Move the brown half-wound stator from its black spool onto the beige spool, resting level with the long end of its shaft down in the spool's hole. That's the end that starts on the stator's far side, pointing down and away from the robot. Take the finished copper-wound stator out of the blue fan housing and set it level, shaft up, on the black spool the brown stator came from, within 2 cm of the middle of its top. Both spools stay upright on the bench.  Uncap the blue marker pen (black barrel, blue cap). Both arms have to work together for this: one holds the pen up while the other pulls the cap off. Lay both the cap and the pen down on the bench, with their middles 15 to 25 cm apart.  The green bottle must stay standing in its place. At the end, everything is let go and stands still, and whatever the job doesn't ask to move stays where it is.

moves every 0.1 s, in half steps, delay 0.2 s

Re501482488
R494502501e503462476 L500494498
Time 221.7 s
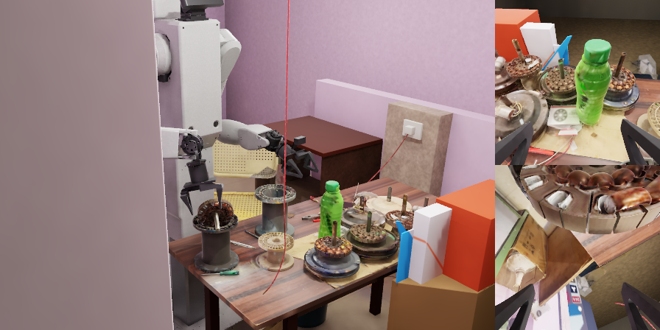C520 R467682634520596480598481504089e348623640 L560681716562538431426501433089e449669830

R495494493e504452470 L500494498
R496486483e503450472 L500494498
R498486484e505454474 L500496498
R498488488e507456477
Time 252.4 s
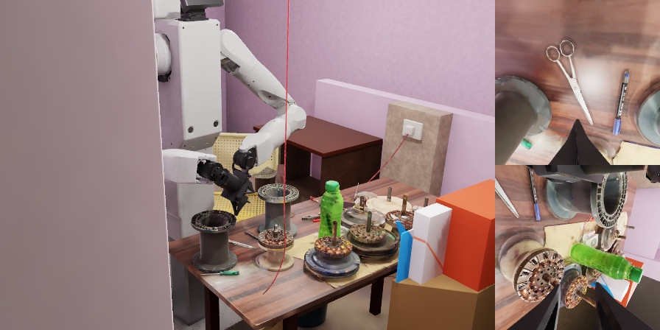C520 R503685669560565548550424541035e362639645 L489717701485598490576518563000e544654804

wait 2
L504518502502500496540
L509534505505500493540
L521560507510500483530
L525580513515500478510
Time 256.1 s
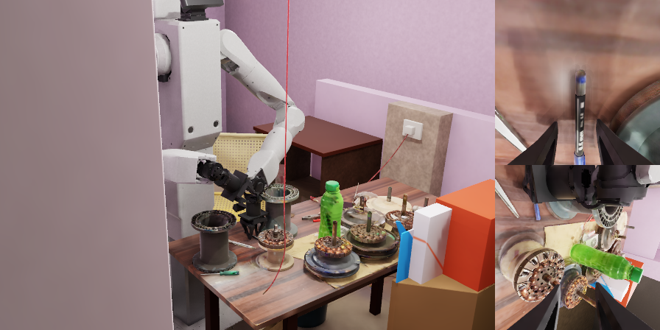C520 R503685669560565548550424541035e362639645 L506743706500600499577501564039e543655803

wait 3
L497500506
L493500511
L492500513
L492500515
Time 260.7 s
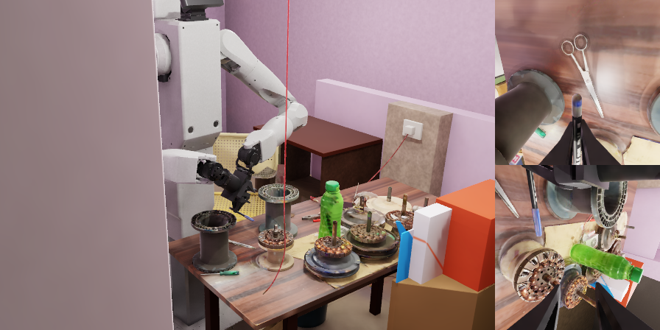C520 R503685669560565548550424541035e362639645 L490710697475595481574532559008e547651807

L526438473486502514493e513486512
L516462484491502509493
L500488500499502506493
L502496502
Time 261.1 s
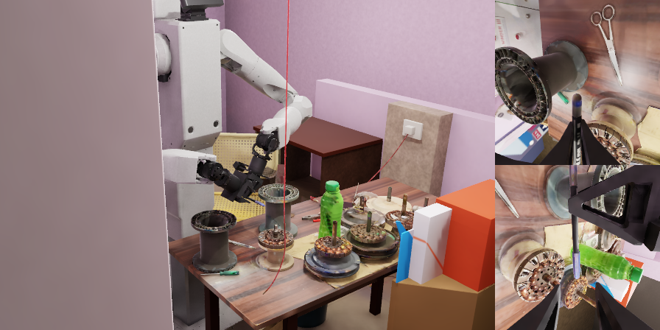C520 R503685669560565548550424541035e362639645 L498694689462587468568549555008e552646810

L504496500
L506498501
L504498500
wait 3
R509512509
R516524518
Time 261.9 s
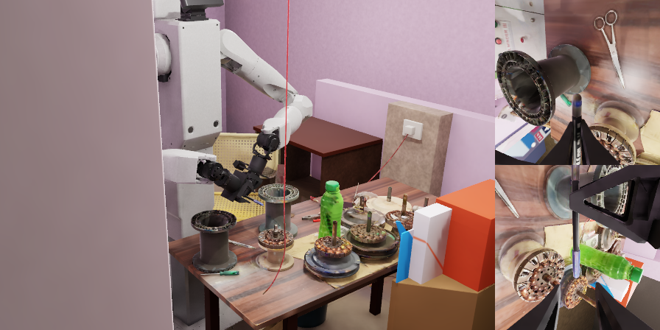C520 R503685669560565548550424541035e362640645 L497693690460586469567551554008e552646811

R523532525
R528534532502498498500
R527528528e528516501
R521524523e525508497
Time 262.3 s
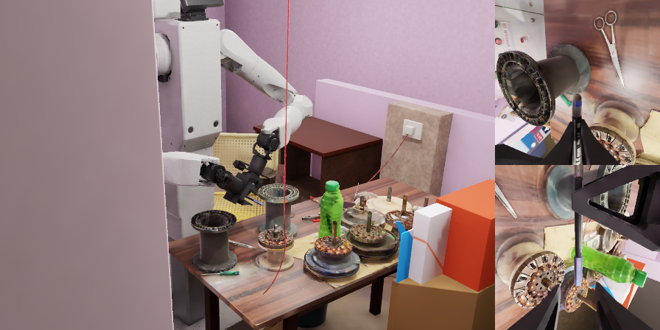C520 R506688672560565547550424541035e365642646 L497693690460586469567551554008e552646811

R513508508
R513494492
R507494493
hold
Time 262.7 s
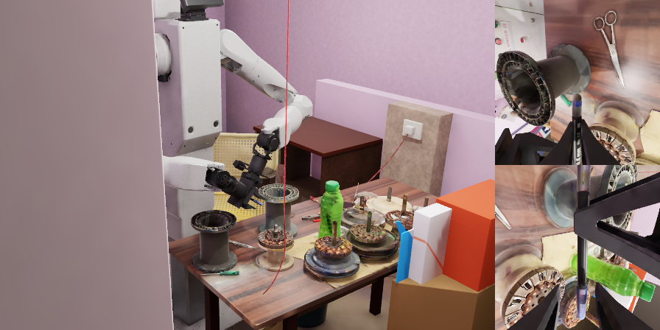C520 R508693677559564549550423540035e368644647 L497693690460586469567551554008e552646811

hold
hold
R504498499500500500488
R504498499500500500488
R504498500500500500470
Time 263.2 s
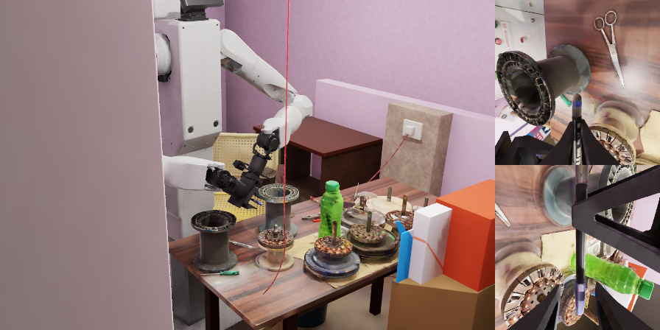C520 R509693676559564549550423540033e368644646 L497693690460586469567551554008e552646811

R502498500500500500478
R502500500500500500490
R500500500500500500490
R500500500500500500490
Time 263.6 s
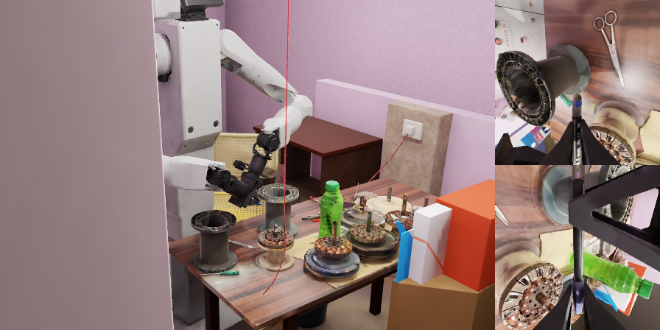C520 R509693676559564549550423540011e369644646 L497693690460586469567551554008e552646811

R509500491
R517500480
R526500467
R532500456e531488480
R537502446e535484476 L492498501
R538498436494504499490 L485498504
